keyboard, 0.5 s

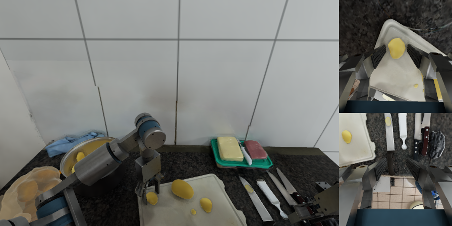R 388 501 253, 0 97 26, 100 -1 2, 52. L -74 619 401, 0 100 0, 71 0 71, 56. Base. Camera 641, 0 50 87, 100 0 0

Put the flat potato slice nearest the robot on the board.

R> z2 L> a13 r69 w1 k1 e2 l1 z2
